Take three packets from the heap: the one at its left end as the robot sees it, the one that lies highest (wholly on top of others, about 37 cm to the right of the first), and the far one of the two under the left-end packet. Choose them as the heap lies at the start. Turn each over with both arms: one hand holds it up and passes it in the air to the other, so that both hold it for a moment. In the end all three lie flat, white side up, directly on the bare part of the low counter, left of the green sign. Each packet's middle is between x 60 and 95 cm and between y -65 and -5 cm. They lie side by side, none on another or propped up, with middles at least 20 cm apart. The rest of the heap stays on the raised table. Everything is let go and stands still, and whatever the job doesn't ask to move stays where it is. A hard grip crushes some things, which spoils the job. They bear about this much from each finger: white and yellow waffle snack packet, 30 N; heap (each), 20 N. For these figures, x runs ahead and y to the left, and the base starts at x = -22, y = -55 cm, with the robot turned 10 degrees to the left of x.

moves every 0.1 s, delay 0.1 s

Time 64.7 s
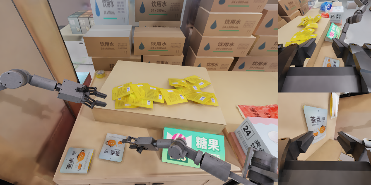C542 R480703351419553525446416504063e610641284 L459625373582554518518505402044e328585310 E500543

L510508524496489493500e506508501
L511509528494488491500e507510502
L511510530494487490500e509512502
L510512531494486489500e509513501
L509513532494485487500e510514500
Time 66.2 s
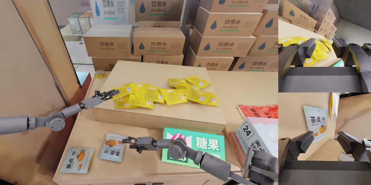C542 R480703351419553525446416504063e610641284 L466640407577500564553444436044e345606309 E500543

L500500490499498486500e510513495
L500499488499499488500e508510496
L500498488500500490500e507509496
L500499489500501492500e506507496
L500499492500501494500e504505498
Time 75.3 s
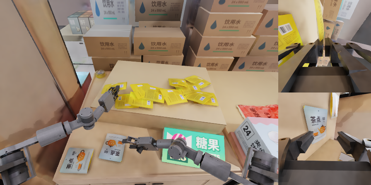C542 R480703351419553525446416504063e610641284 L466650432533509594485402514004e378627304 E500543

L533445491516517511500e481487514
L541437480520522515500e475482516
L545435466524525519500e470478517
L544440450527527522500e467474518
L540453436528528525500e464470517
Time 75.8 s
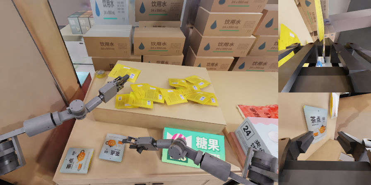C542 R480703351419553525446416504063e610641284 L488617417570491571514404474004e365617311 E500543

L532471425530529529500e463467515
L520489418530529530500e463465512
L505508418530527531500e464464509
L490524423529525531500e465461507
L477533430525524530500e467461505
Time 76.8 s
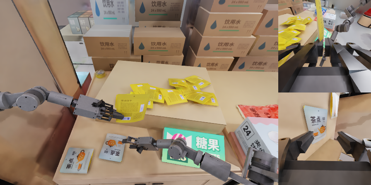C542 R480703351419553525446416504063e610641284 L477634349584554505510494401004e334584316 E500543

L481511493506504507500e492491497
L494504497502501503500e497497499
L499501499
hold
hold
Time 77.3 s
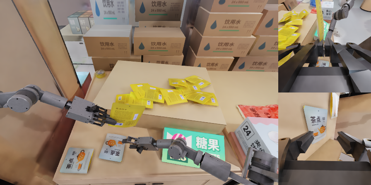C542 R480703351419553525446416504063e610641284 L472637347580559505506501400004e331581315 E500543

hold
R502502500498501500500e500500501
R508506500493502500500e502500502
R514510500486505501500e503499503
R519512498478507503500e505499504
R522510494473508504500e507498505
R522503491469510506500e509498505
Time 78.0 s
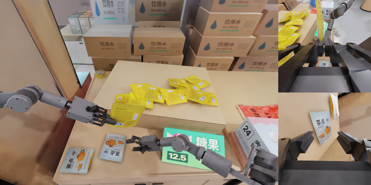C542 R488708350420558515450421537063e613640285 L472637347580559505506501400004e331581315 E500543

R520493489467509509500e510498505
R518481489466508512500e511497507
R515466490466508514500e512497507
R514452493467506517500e512496507
R515441497469504519500e511496507
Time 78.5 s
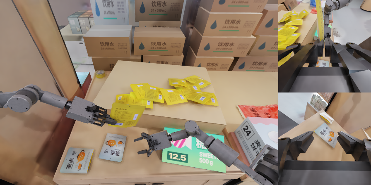C542 R497694344409540494474454585063e618639289 L472637347580559505506501400004e331581315 E500543

R517431502472503520500e511496507
R520427505477501521500e511496506
R523429507481500520500e510496506
R524434508485499518500e509496505
R523445507490499515500e507497504
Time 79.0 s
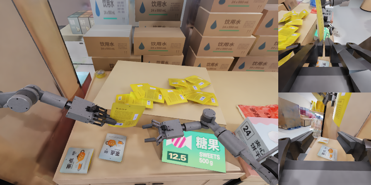C542 R509656346401500485486487598063e623637292 L472637347580559505506501400004e331581315 E500543

R519460506493499511500e506498502
R512476503496499507500e503499502
R504491501e501500500
hold
hold
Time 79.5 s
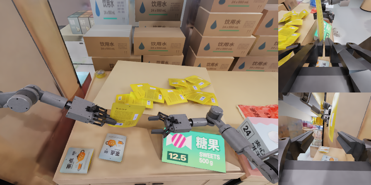C542 R514645348402488485485493599063e624636293 L472637347580559505506501400004e331581315 E500543

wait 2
R485488502501500500500
R470476504502499499500
R465471501502499500487
R465472498502499500487
R481485499501499500460
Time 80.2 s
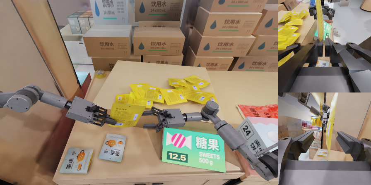C542 R501634349402489484485491598049e620635295 L472637347580559505506501400004e331581315 E500543

R496496500501500500462
R500500500500500500474
R500501500500500500494
hold
hold
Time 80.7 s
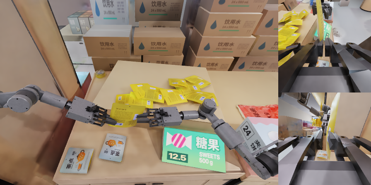C542 R499632349402489483484491598014e618635296 L472637347580559505506501400004e331581315 E500543

hold
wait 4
L499499500500500500540
L499499500500500500540
L489490500500500500540
L478480499500500500531
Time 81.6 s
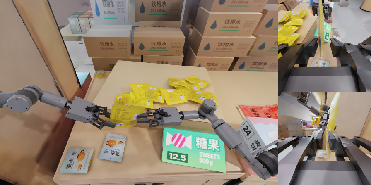C542 R499632349402489483485490598014e618635296 L471635346580559504506500400046e329579314 E500543

L469472499500500500519
L463467499500500500509e473480476
L477480500e485491485
L494496499
hold
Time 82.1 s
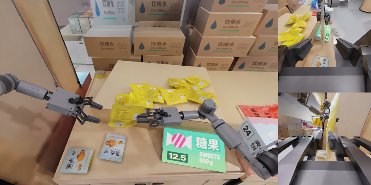C542 R499632349402489483484490598014e618635296 L458623346581559505506500400063e321572307 E500543

hold
hold
R499504500501501499500e501501499
R498516501504503497500e503502496
R498532502509505494500e507503493
R499546503514506491500e510503490
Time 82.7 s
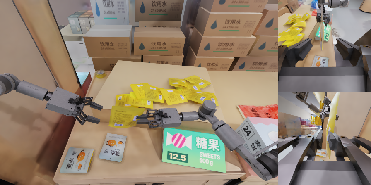C542 R498639349401494487488484598014e621636294 L458623346581559505506500400063e321572307 E500543

R501558503517507488500e513504487
R505567502521508486500e516505483
R510572499525507484500e518505480
R515573497527505483500e519504480
R519571495529502483500e519503479
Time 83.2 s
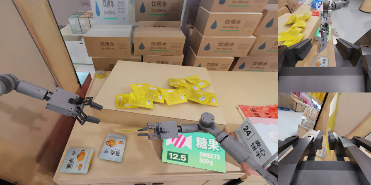C542 R502675350403523504491445583014e629638285 L458623346581559505506500400063e321572307 E500543

R523567492531500482500e520502478
R525559489531499482500e521501477
R525550487530497484500e520500478
R523542486529495485500e518499480
R521533486526495487500e517498482
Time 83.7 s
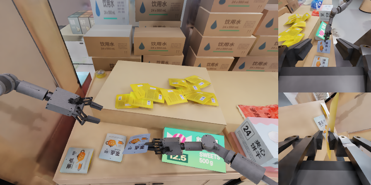C542 R514705345413544521466414538014e639639275 L458623346581559505506500400063e321572307 E500543

R518524486523494489500e515498484
R514517487518495491500e512498487
R510511490513496494500e509498490
R506506494508497497500e505499495
R502502497e502500498
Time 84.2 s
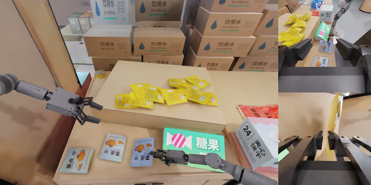C542 R521713338417548528451413507014e645638268 L458623346581559505506500400063e321572307 E500543

hold
hold
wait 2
R500507500
R500513500
R501514501
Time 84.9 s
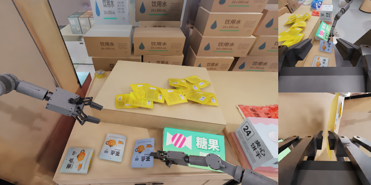C542 R522716339417549529451413506014e644638269 L458623346581559505506500400063e321572307 E500543

R498513501500501500516
R496513501499501500516
R497508500499500500512
R498508500500500500518
R497512500500500500517
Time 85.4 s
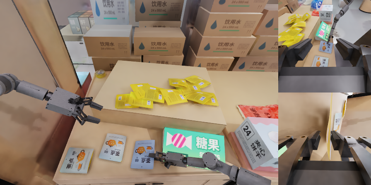C542 R520722339418549529451413506033e641639270 L458623346581559505506500400063e321572307 E500543

R498509500500500500512
R504502498
R511500497
R513500495
R510500496
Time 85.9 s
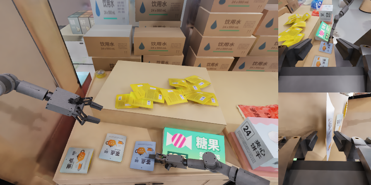C542 R523724337418549529451413506044e641639269 L458623346581559505506500400063e321572307 E500543

R510501496
R512501496
R513501495
R510500496
R514488495
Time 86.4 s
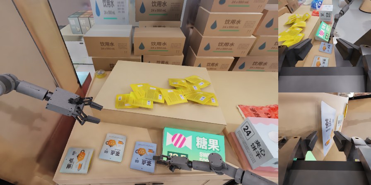C542 R529724335418549529451413506044e648637266 L458623346581559505506500400063e321572307 E500543

R520475493
R519466494500500499520
R514458496500500499520
R508475498502499499515
R503497499
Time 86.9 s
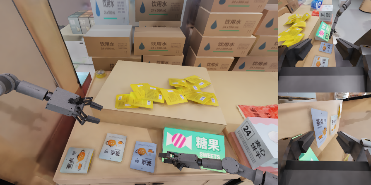C542 R536707333418549529451413507063e659631264 L459623346581559505506500400063e321572307 E500543

hold
hold
hold
hold
hold
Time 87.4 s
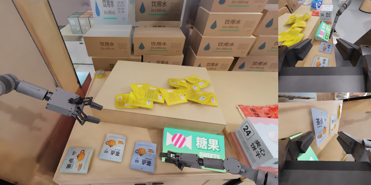C542 R536708333418549529451413507063e660631264 L458623346581559505506500400063e321572307 E500543

hold
hold
hold
hold
hold
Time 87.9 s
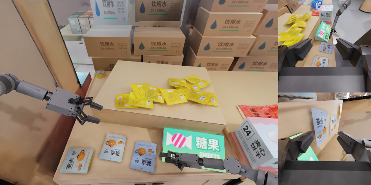C542 R536708333418549529451413507063e660631264 L458623346581559505506500400063e321572307 E500543

hold
hold
hold
hold
hold
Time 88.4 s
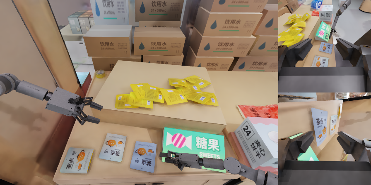C542 R536708333418549529451413507063e660631264 L458623346581559505506500400063e321572307 E500543

done
